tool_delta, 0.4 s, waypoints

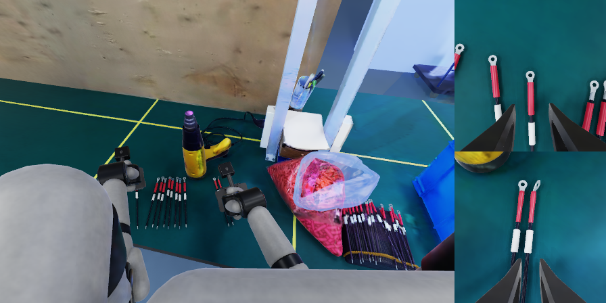R 8 661 442, -25 77 59, 93 1 37, 17. L -319 642 479, -16 82 55, 96 0 29, 31. Base. Camera 690, 1 71 70, 100 -2 0

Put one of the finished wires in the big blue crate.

R488501510500500500499 L500500500500500500501 B500500500
